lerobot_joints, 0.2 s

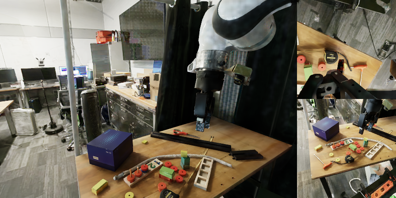R joints 8 -38 -7 -147 12 105 -16, 331 63 347, -8 26 -96, -24 93 28, 68. Camera 136 456 551, 71 -65 -26, -68 -73 -3
{"j1.pos": 8.0, "j2.pos": -38.0, "j3.pos": -6.9, "j4.pos": -146.7, "j5.pos": 11.9, "j6.pos": 105.3, "j7.pos": -15.6, "grip.pos": 83}

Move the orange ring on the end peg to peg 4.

{"j1.pos": 11.5, "j2.pos": -25.1, "j3.pos": -8.5, "j4.pos": -141.0, "j5.pos": 10.3, "j6.pos": 113.0, "j7.pos": -27.8, "grip.pos": 83}
